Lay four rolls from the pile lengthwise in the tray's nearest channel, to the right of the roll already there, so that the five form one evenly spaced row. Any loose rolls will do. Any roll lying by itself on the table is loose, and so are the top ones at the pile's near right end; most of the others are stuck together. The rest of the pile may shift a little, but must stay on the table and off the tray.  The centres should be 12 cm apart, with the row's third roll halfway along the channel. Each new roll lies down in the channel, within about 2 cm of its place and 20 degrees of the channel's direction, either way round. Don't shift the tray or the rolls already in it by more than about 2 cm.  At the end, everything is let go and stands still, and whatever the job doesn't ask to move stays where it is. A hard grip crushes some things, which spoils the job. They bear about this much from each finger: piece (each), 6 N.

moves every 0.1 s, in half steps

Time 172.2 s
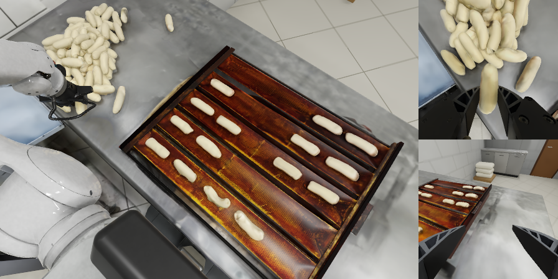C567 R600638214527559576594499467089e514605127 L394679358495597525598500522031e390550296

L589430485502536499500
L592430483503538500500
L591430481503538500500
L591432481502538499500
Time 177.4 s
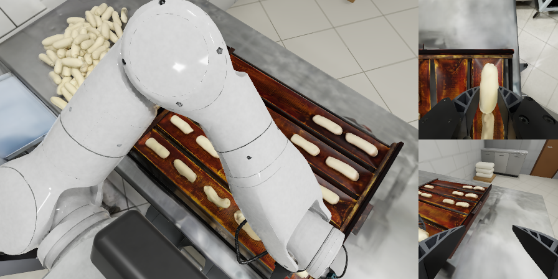C567 R600638214527559576594499467089e514605127 L548666242521596481434500425031e490555301

L498524501
L498528501
L500528500
L499530498e512530509
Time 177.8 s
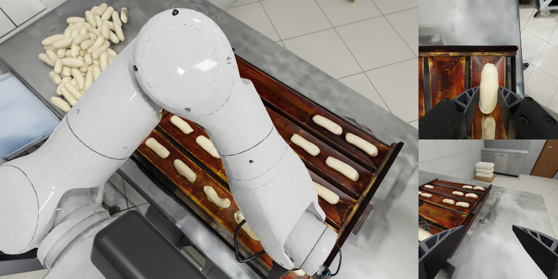C567 R600638214527559576594499467089e514605127 L548671242521596482434500425031e492558301

L499530498e513534510
L498528497
L500526500
L499520498
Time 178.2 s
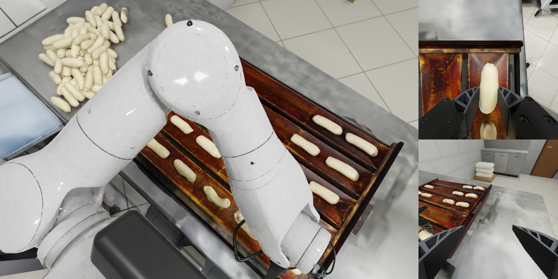C567 R600638214527559576594499467089e514605127 L548676242521596482434500425031e494563302

L499516498
L500508500501500502512e503516508
L500504500501500502512e502514509
L502498496497500500508
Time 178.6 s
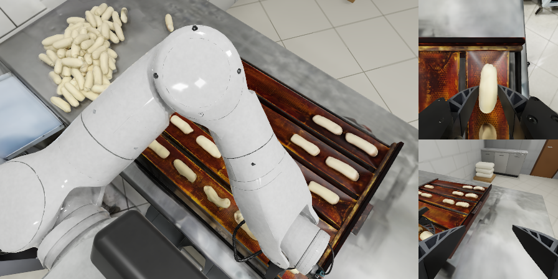C567 R600638214527559576594499467089e514605127 L547678242520596482434500425042e494566303

hold
hold
hold
L499490498
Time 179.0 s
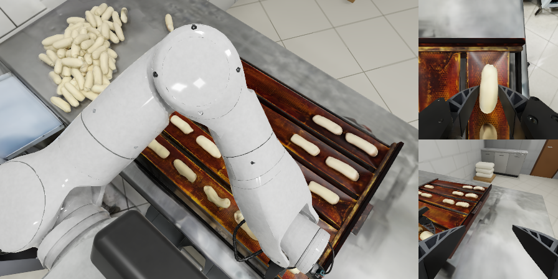C567 R600638214527559576594499467089e514605127 L547678242521596482434500425042e494565303

L498482501
L496454505
L493432508
L497410510502498499524
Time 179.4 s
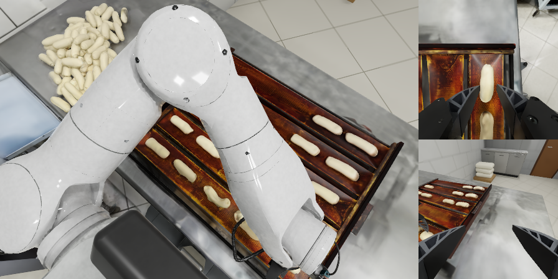C567 R600638214527559576594499467089e514605127 L546668243520596481434499425047e490560304

L496402511502498499524
L500422507500500497514
L502448506e471450485
L501476504e484464482
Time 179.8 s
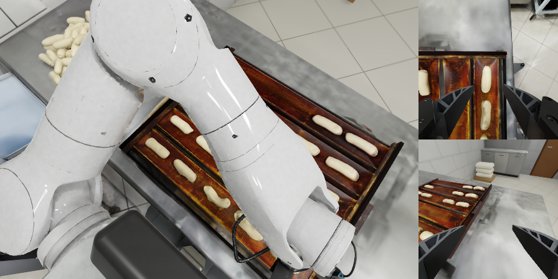C567 R600638214527559576594499467089e514605127 L545654243520596481434499425065e484551304

L503492510
L498502504
hold
hold
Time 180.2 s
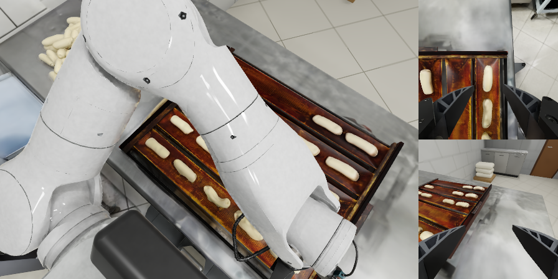C567 R600638214527559576594499467089e514605127 L545654244521596481434500425065e483549303

hold
hold
hold
hold
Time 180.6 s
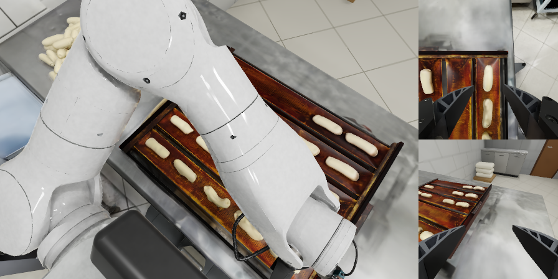C567 R600638214527559576594499467089e514605127 L545654244521596482434500425065e483549303

hold
hold
hold
hold
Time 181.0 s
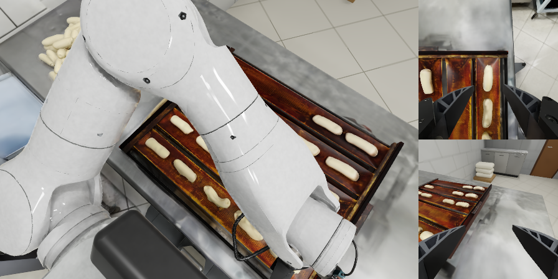C567 R600638214527559576594499467089e514605127 L545654244521596482434500425065e483549303

hold
hold
hold
hold
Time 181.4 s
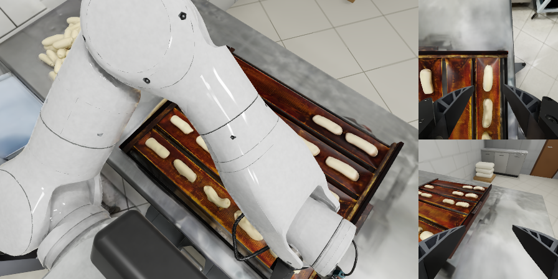C567 R600638214527559576594499467089e514605127 L545654244521596482434500425065e483549303

done
